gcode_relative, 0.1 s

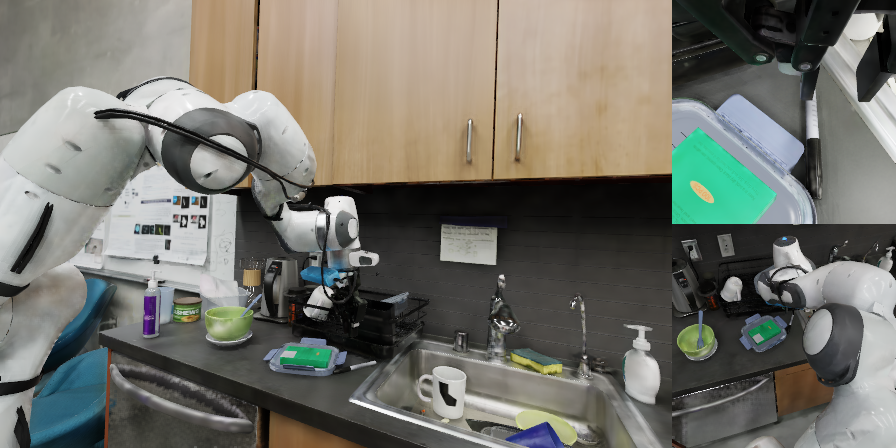R 613 -242 235, 8 -9 -99, -57 -82 3, 29. Camera -177 -547 504, 91 41 0, 41 -91 4

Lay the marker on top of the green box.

G91 G1 X-0.6 Y0.2 Z-0.1 A0.0 B0.0 C0.0 S29.5
